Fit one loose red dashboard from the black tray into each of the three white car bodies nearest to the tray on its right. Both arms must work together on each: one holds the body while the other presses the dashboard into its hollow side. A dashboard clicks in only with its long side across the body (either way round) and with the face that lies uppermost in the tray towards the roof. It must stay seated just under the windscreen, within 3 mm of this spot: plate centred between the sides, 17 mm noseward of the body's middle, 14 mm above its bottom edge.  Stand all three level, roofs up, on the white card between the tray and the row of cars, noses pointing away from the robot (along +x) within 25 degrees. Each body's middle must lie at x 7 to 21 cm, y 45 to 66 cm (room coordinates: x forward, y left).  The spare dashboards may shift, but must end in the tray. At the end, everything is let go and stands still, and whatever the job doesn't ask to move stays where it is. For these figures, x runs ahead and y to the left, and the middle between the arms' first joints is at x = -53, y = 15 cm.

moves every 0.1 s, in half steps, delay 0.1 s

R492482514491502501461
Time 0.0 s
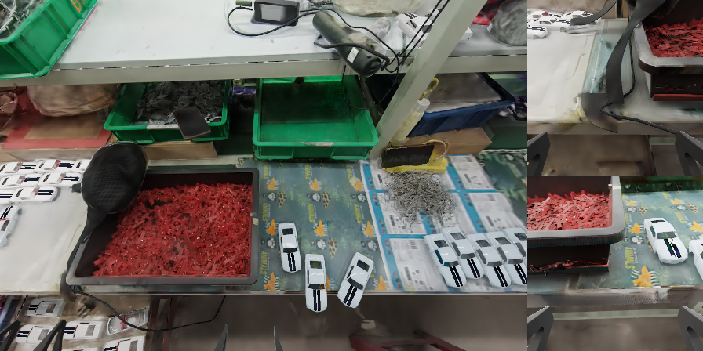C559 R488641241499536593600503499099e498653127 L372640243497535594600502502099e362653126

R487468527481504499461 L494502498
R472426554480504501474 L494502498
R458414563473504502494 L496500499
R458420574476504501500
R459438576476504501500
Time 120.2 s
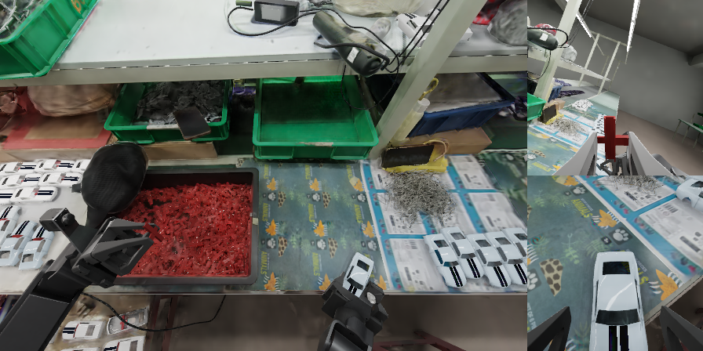C559 R551648262547556569583499444071e535632156 L453585275591464520506463407024e369613204

R500526494
R498530493
R499532491497498503500
R504528491
R504526491
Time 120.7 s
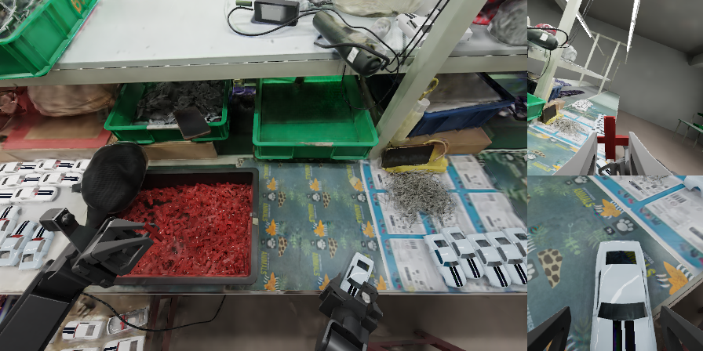C559 R550652263546556569584499445071e534633155 L453585275591464520506463407024e369613204

R504524491
R501520492
R504514491
R505510493
R505508493
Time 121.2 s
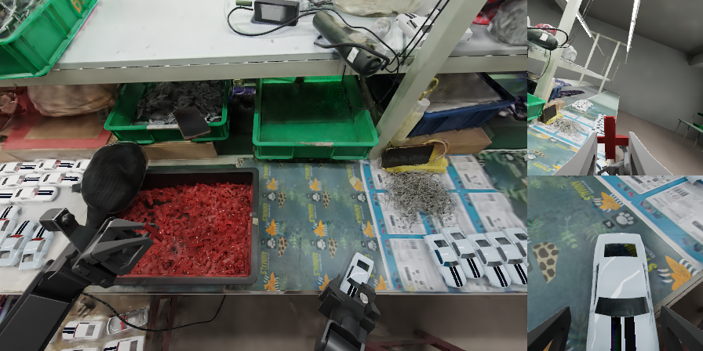C559 R550655262546556569584499445071e534634155 L453585275591464520506463407024e369613204

R505508493
R505508493
R503506493
R501504496
hold
hold
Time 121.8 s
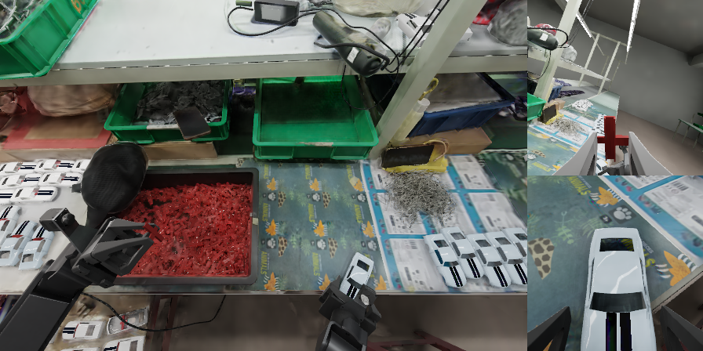C559 R550656262546557568583500445071e534634154 L453585275591464520506463407024e369613204

hold
R500500500500498500467
R500500500500498500467
R503498499500500500480
R503498499500500500488
R503498499501500498488
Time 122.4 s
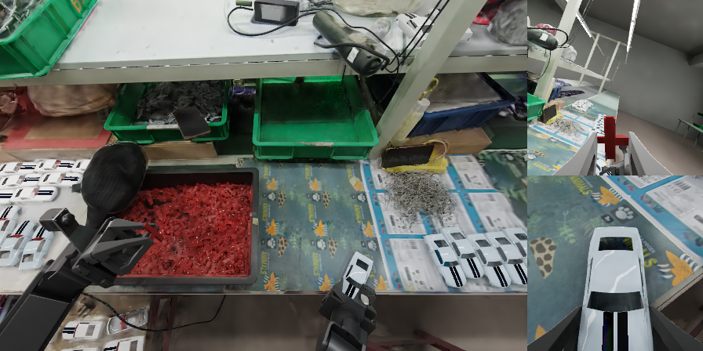C559 R550656262545557569584500445051e534634154 L453585275591464520506463407024e369613204

R503498499501500498488
R500486500 L497502497502498501490
R500472500 L493504495506494502490
R499444502500496504490 L490506492509490506490
R502418505503492508490 L488502487510490502490
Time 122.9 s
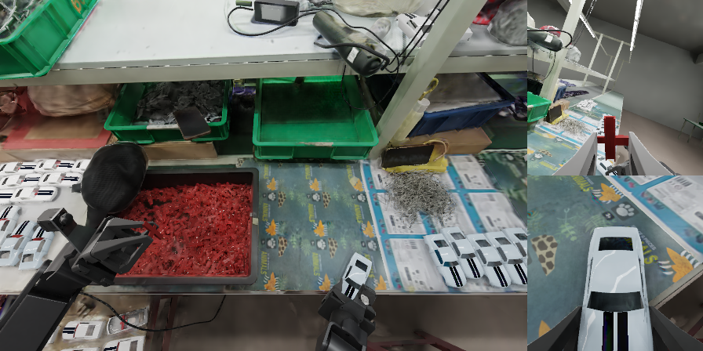C559 R549655261543560567584501446051e535633154 L452585276591466523510465407024e368613204

R508400507506488511490 L490506483510492502490
R506392511508486514490 L488508487508492501490
R506408511509490510490 L487500489506494500490
R497414512508488514490 L489500489506492500490
R485418511505482521490 L489504489508490501490
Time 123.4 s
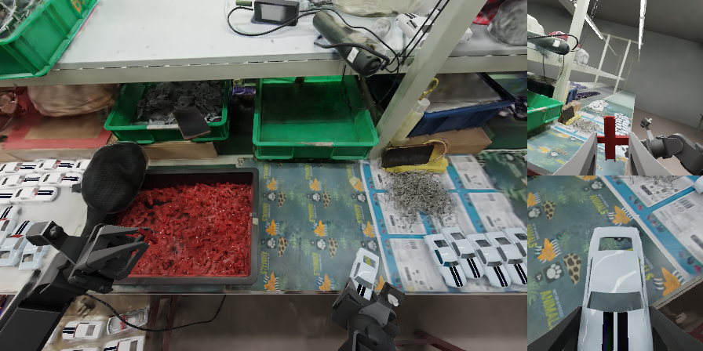C559 R549640260528566570588512454051e542627153 L450587274590467527518472406024e364616201

R496420511508488514490 L490502487507494498490
R486420514508488514490 L489504489506494500490
R457434515505482521490 L487504490508492501490
R461440517507486516490 L487502489506492500490
R457446517507488516490 L488504491506492500490
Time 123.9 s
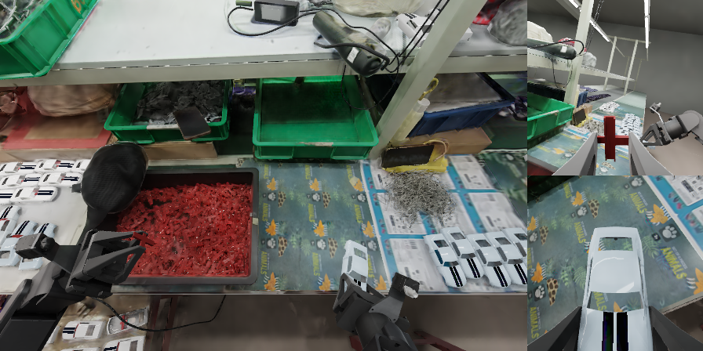C559 R542627262505569573590529466051e544624157 L448588273589467532525478406024e362619198

R439456519503486519490 L490502487508494501490
R431454522505484519490 L489502489506494500490
R421454525505482521490 L488504491506492500490
R425458522503484520490 L488504491506492500490
R425458522505484521490 L489504489508492501490
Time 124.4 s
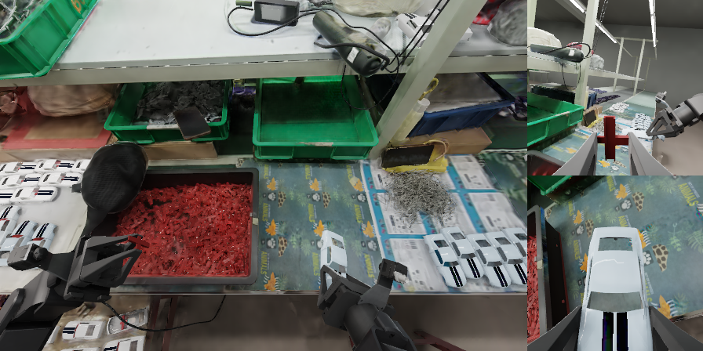C559 R529618265485568572587544477051e541623163 L446589272587467536532484407024e360622195

R421458520505482521490e493484534 L487504489508492501490
R421460520505482521490e498480533 L489504489506492500490
R428460519503484514490 L489504489506492500490
R433458519502484516490 L491502490506494500490
R421458520503482520490 L492500493506494500490
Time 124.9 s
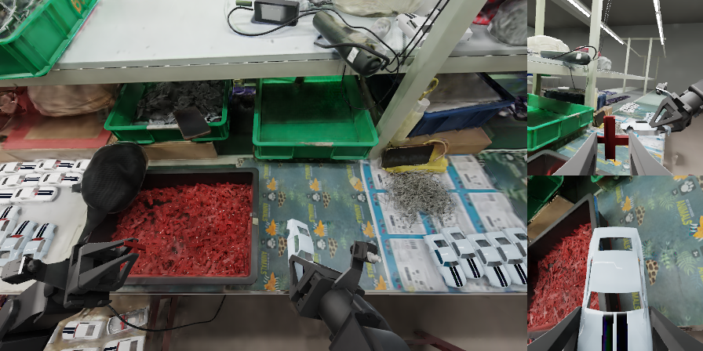C559 R512610269463562569579560488051e538621171 L444590270585466539538490408024e359624192

R418466522502482522490e485484537 L491500494504492501490
R424470519500484522490e491480535 L494500493504494501490
R434472519499486514490 L497500492506496500490
R436466520501486520490 L497500497504494500490
R425464522502484522490 L499502497504494500490
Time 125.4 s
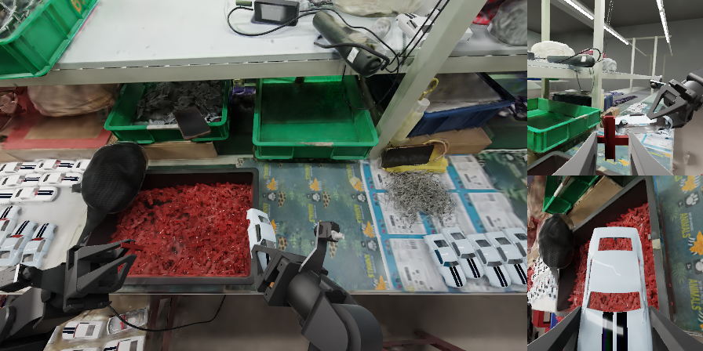C559 R494603272442553562568574500051e534619179 L443590270584466542543495410024e358626191

R424466519500482522490e476484538 L501500496
R430462520500484522490e483478536 L503500497503498499490
R436466520500486515490 L506498500
R430470520501484520490 L508496501503498499490
R419470520500482522490 L510496502502496501490
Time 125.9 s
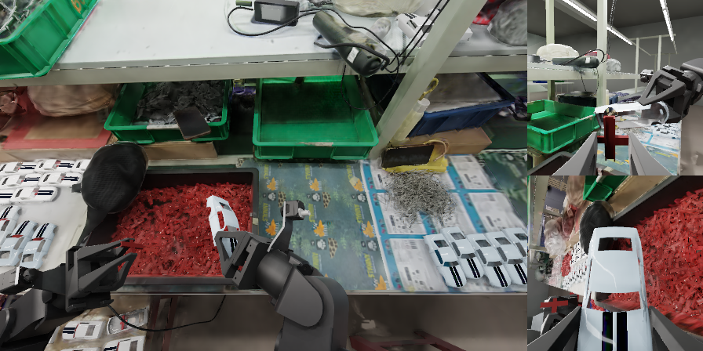C559 R478595276425540553552585508051e527617187 L442590271583465544546498411024e358626191

R424466519500484522490e464484537 L512496503
R433464519500484522490e471480536 L514494501
R441472518499486513490 L517494500
R450480513497490512490 L518490498
R454486503499492508490 L516490502
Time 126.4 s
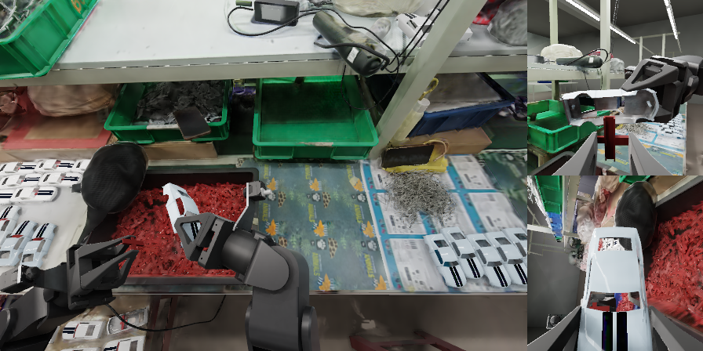C559 R462589280413526542534593513051e519615194 L443590272582466546548499412024e359626191

R460492497502494505490 L516492504
R462494494502496505490 L516492504
R464496492e496498505 L514494501
R471494493501496503490e500494504 L514494501
R475500492501494498490 L513494501
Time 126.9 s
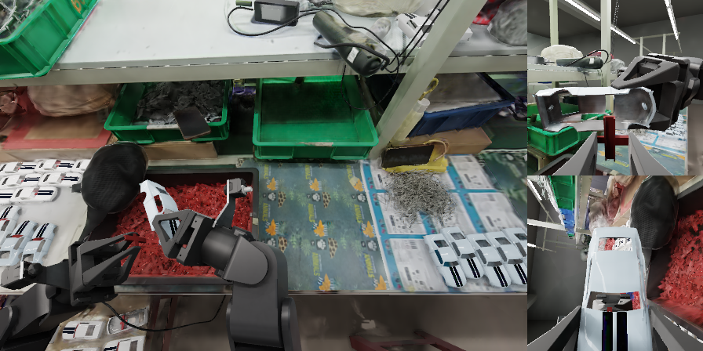C559 R454587279410521539528595514051e515616196 L444589273582466546548498412024e360625192

R483496495 L513492499
R481496495 L513494499
R477496493502496501490 L514494501
R475494492 L513494501
R479498494 L512494498
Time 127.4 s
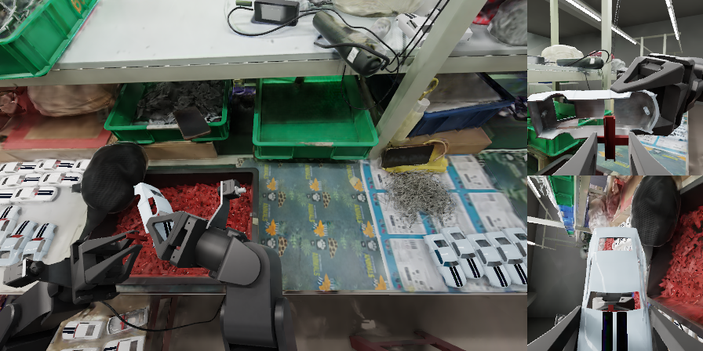C559 R453587279410521539528595514051e514616196 L444589274582466546549498413024e361625193

R484498496 L512496496
R487498495 L512496496
R487498495 L512496496
R486498497 L508496497
R488498497
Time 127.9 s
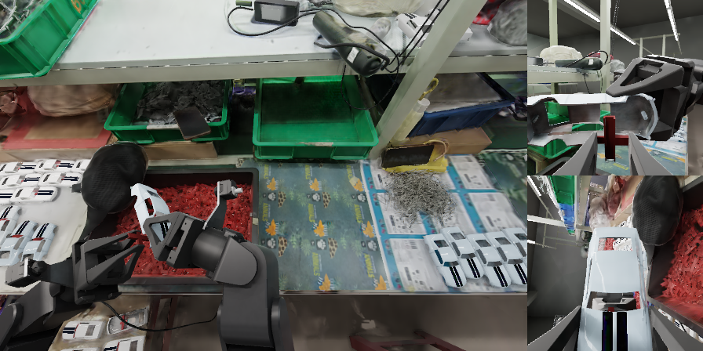C559 R451587278410521538528595514051e514616196 L446589274582465546548498412024e362625193

R493496497
R498496499
hold
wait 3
L505500504
L510498508502498501490
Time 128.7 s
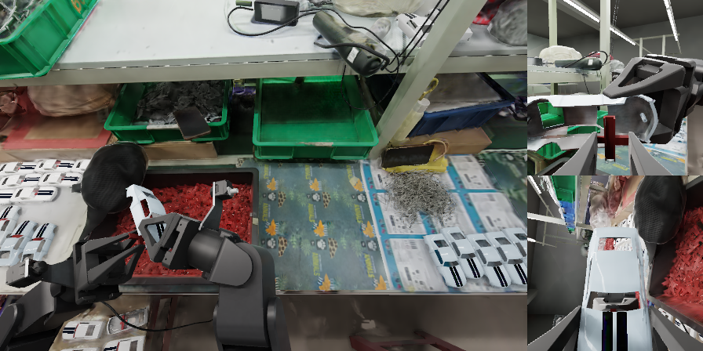C559 R450587278409521537528595515051e513616196 L446589274582465545548498412024e362625193

L516494513
L518492516
L513494511
L511498511
L511500511
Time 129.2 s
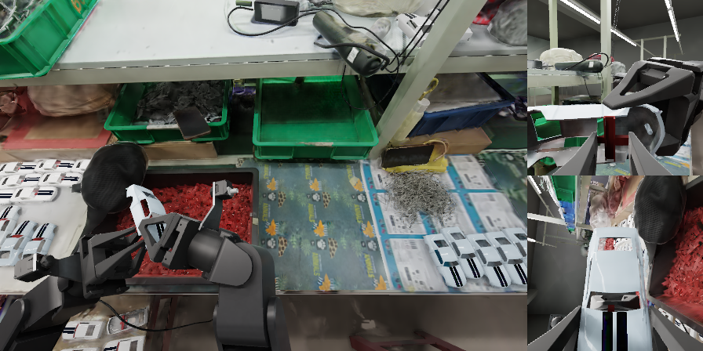C559 R450587278409521537528595515051e513616196 L449587276581464546549499413024e365623195

L515496510
L513494510
L513494510
L516494508
L510496506
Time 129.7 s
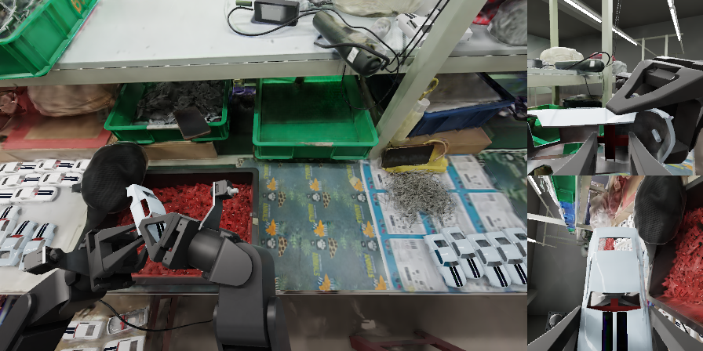C559 R450587278410520538528595515051e513616196 L451587278581465546549499413024e367622197

L507496503
L504496501
L504498501
L504498501
L504498501
L504496500
L503496499
